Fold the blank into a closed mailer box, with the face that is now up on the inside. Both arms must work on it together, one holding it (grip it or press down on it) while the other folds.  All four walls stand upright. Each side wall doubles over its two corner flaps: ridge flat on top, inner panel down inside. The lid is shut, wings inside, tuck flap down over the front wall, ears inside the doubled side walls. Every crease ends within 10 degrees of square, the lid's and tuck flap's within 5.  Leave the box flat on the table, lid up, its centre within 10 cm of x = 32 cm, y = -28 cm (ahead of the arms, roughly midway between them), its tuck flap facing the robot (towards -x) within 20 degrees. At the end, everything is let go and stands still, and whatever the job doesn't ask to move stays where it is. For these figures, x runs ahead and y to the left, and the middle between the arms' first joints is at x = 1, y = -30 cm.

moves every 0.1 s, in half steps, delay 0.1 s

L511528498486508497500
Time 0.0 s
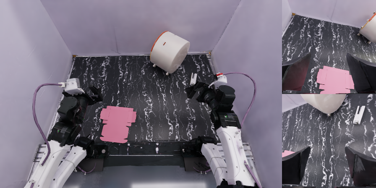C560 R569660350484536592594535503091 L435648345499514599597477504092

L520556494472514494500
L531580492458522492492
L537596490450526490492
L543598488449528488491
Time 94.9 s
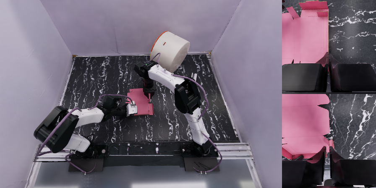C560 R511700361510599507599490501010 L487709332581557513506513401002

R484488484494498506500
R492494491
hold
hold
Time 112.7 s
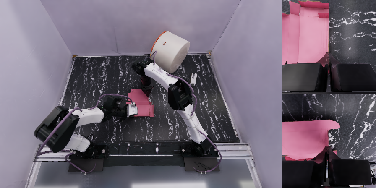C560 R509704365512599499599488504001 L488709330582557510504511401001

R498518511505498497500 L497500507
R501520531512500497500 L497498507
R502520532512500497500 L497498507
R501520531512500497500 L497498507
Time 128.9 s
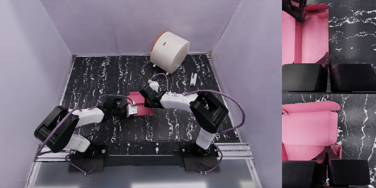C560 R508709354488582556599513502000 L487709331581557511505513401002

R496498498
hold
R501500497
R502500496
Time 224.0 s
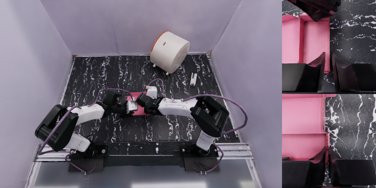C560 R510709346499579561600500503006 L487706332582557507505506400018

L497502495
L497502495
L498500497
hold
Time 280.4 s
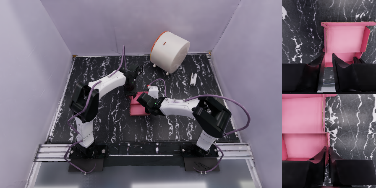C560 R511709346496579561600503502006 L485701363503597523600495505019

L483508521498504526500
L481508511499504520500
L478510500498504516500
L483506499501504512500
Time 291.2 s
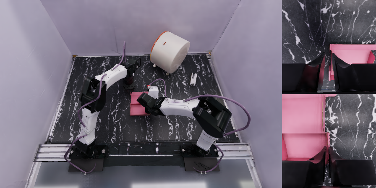C560 R511709346496579561600503502006 L478706375500598520600499505019

L477472487498500465493
L489486491500504457493
L504500488499506448500
L511506488500508442500
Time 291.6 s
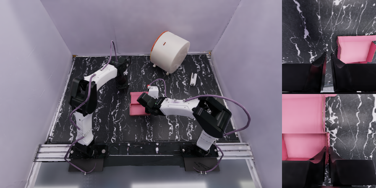C560 R511709346496579561600503502006 L471703371515597517598483508011

L516506492502508438500
L518500495506508436500
L521496496506510433500
L522492497508510432489
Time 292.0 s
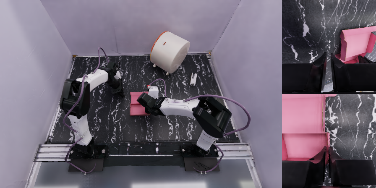C560 R511709346496579561600503502006 L468707367539591514591459510011

L521490496508510432489
L528498496510510436500
L538502496509512438500
L544506497511512440500
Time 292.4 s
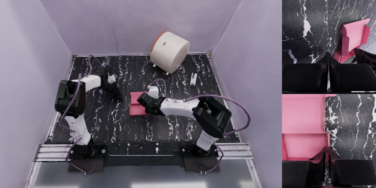C560 R511709346496579561600503502006 L468709364562577514577437512000

L543512500509512441500
L549520498506510455500
L549524498502508467500
L545514503503506479500
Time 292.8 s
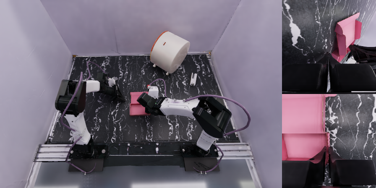C560 R511709346496579561600503502006 L472712363576564514564423507000

L544506509502504484500
L545506503498504487500
L542508498495504489500
L538510496493504490500
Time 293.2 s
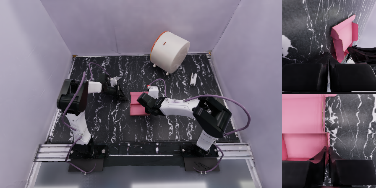C560 R511709346496579561600503502006 L476711364578561516561421503000

L534512494492502491500
L534512494492502491500
L530514494493502493500
L526514495493502493500
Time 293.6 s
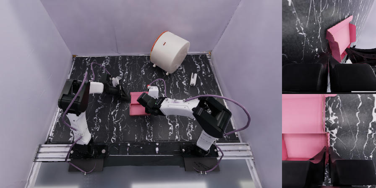C560 R511709346496579561600503502006 L479710364578560516560420503000

L518516495491502494500
L516518494491502494500
L514518493491502494500
L514516493492502496500
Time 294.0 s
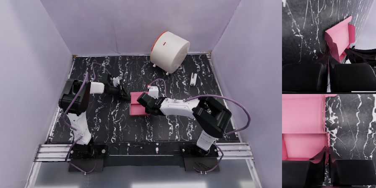C560 R511709346496579561600503502006 L480711365579560516560420504000

L514510493494504494500
L511502495497504495500
L506500498
hold
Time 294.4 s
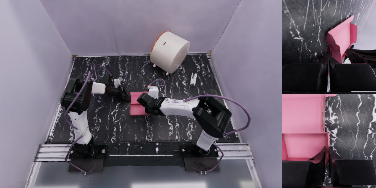C560 R511709346496579561600503502006 L481713363580558513558419505000

hold
L501498504
L501498504
L501498504
L501498504
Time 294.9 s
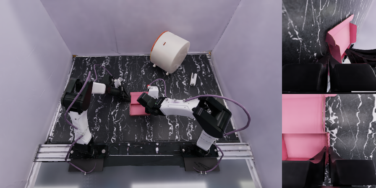C560 R511709346496579561600503502006 L482713363581558513558418505000

hold
hold
hold
hold
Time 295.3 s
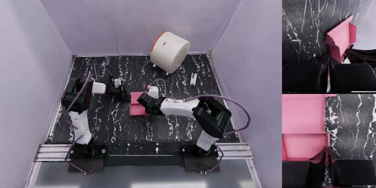C560 R511709346496579561600503502006 L482712364581558513558418505000

hold
L509500503
L524500508
L527492518494508502500
L523484528486518500500
L511476527487514502500
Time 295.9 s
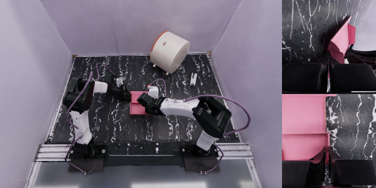C560 R511709346496579561600503502006 L486711367581558509558419504000

L499472506488510501500
L493472478490506499500
L494466480493504497500
L496456486
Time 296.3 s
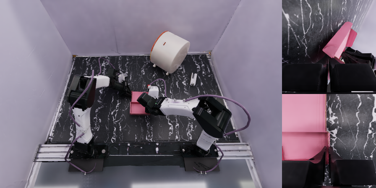C560 R511709346496579561600504501006 L486710368579561503560421507000

L499446491503502493500
L511438491506502494500
L522432490507502493500
L522434483506502494500
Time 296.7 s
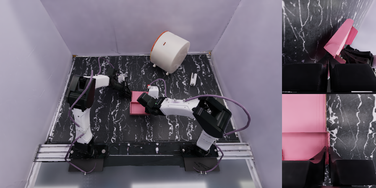C560 R511709346496579561600504502006 L486707367579561502561421506000

L519440478503502493500
L508448473
L501456468
L500464464
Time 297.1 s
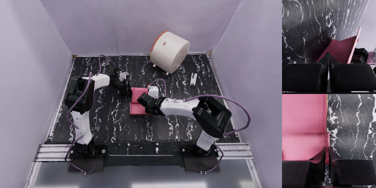C560 R511709346496579561600503502006 L489701365580560503560420503000

L502470463
L502474467
L501478473
L501480480
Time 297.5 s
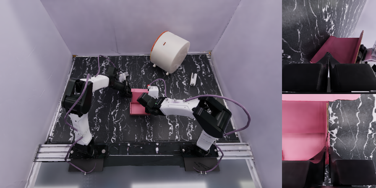C560 R511709346496579561600503502006 L489699362580560502560420505000

L500480486
L500482486
L499482488
L499482488
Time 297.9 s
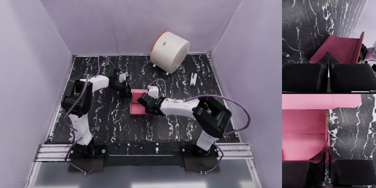C560 R511709346496579561600503502006 L489699361580560502560420505000

L502482492
L502486496
L502494496
hold
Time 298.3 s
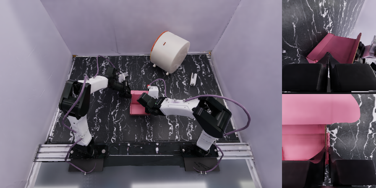C560 R511709346496579561600503502006 L489697360581559503559419505000

hold
hold
hold
hold
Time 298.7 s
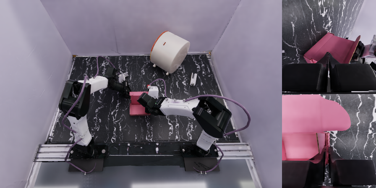C560 R511709346496579561600503502006 L489697360581558502558419505000

hold
R500500500500500500514
R501500502500500500505
R501500502500500500511
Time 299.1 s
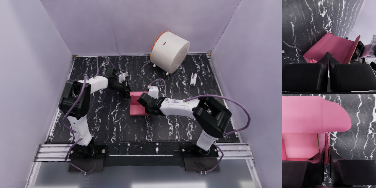C560 R511709346496579561600503502016 L489697360581558502558419505000

hold
R501484502500500500505
R502468499
R502452499
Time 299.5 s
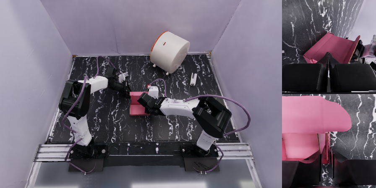C560 R511708346496579561600503502019 L489697360581558502558419505000

R503442498
R517440496498486504500
R531444492494472509500
R542448491492460513500
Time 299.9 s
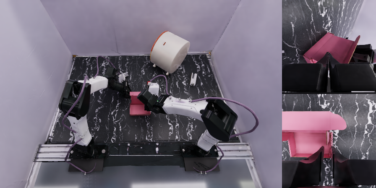C560 R510697346489578562599509507019 L489697360581558502558419505000

R550458488491454511500
R540472488491450511500
R523480487489444512500
R516482487490442514506
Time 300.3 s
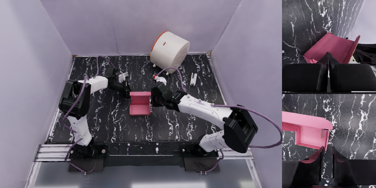C560 R517687347471577557595518524019 L489697360581558502558419505000

R514482488489442517506
R510478486491442518507
R510474486491440518500
R507468486492440520505
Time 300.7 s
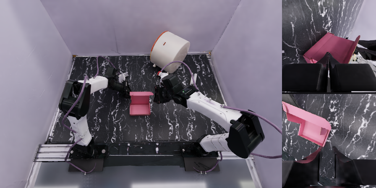C560 R521684349454575547586526543027 L489697360581558502558419505000

R504456488494440523500
R494458499495438525500
R487470506493438526500
R480482513491436526500
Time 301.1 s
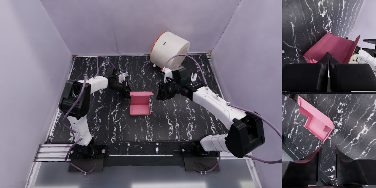C560 R523676351437569534571534562030 L489697360581558502558419505000

R480492513488436525500
R481488511487438528506
R483482511488438529506
R486480507488440529506
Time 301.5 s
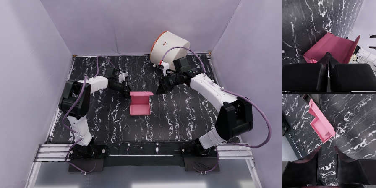C560 R521673358424564514550542576035 L489697360581558502558419505000

R487480506487440531500
R479498504484442530500
R474514505482446531500
R469528501481450529500
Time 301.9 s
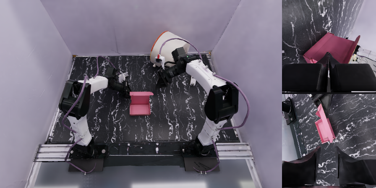C560 R518672365418557493524545586037 L489697360581558502558419505000

R473528499480456528500
R477516494481464525500
R479508483483478521500
R479502468482488517500
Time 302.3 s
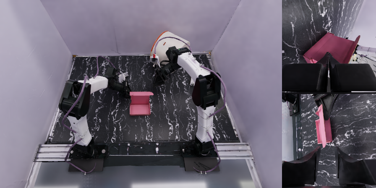C560 R515677370417551477505547588037 L489697360581558502558419505000

R476500463483494514500
R476502468482496512500
R478502471483498511500
R479500476486500512500
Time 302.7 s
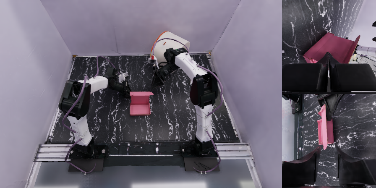C560 R513678367417550474502549587037 L489697360581558502558419505000

R478502478486500512500
R476498478486500512500
R478490481489500512500
R482488481488500511500
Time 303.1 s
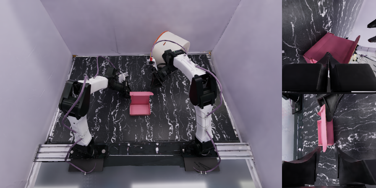C560 R511680367417549473502550587037 L489697360581558502558419505000

R488486482488502511500
R491484482488502511500
R491484482488502511500
R492482481488500511500
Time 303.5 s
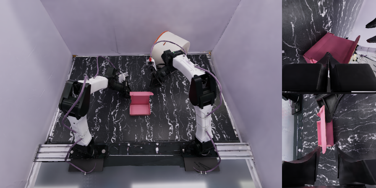C560 R510681367417549473502551586037 L489697360581558502558419505000

R492482484491500511500
R494484487494500509500
R497490488494500506500
R498494494
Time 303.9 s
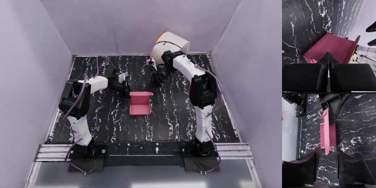C560 R510679365415544472500554584037 L489697360581558502558419505000

hold
hold
R502504499
R501504502
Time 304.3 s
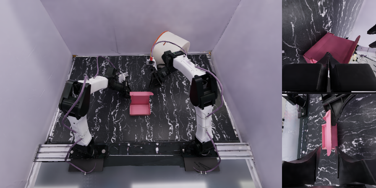C560 R509678365414543472499554584037 L489697360581558502558419505000

R501504502
R501504502
R501504502
R501504502
R501504502
R501504502
R501504502
R501504502
R501504502
R501504502
R501504502
R495510496
R487516492
R481524486499502498500
R480524484
R480514492504504499496
R479502502511504502500
